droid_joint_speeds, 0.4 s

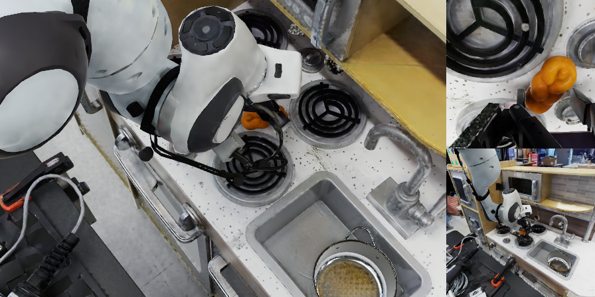R joints 11 65 -4 -96 -10 182 20, 687 101 21, 34 1 -94, -1 100 0, 50. Camera 305 -282 950, 27 36 -89, 80 -60 0

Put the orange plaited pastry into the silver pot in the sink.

[0.00, 0.00, 0.01, 0.01, -0.01, -0.02, 0.00, 0.97]
